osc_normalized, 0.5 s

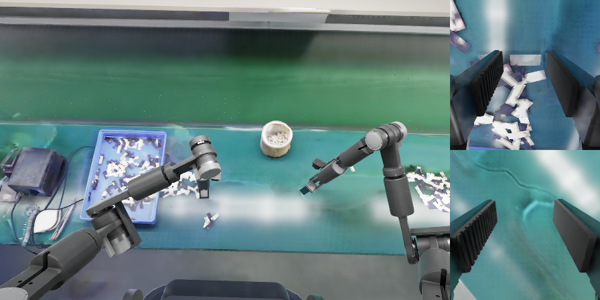R 470 -274 65, -2 32 -95, 74 -64 -23, 52. L 460 76 30, 0 1 -100, -100 -8 0, 42. Camera 20 2 1193, 45 1 -89, 3 -100 1

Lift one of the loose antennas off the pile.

[0.012, 0.023, 0.010, 0.016, -0.027, 0.033, -0.39, 0.000, -0.002, -0.014, 0.000, 0.003, 0.002, -0.12]
